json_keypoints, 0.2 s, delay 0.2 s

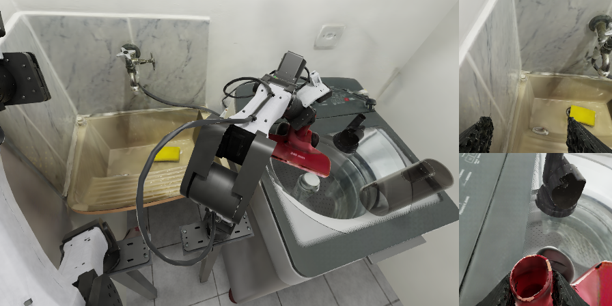R 184 -451 436, 5 -85 -53, -100 -8 3, 28. L 209 181 581, 88 8 -47, 9 -100 0, 54. Camera -185 -32 820, 57 -29 -77, -29 -95 14
{"right": {"points": [177.5, -349.1, 499.8, 207.7, -448.9, 435.6, 159.7, -452.6, 437.0]}, "left": {"points": [103.9, 171.2, 638.0, 212.3, 143.6, 580.9, 205.9, 217.4, 581.2]}}

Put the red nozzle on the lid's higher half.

{"right": {"points": [178.0, -351.6, 495.8, 191.6, -453.8, 433.5, 171.7, -455.0, 434.4]}, "left": {"points": [103.9, 171.2, 637.9, 212.3, 143.2, 580.9, 205.9, 218.0, 581.3]}}
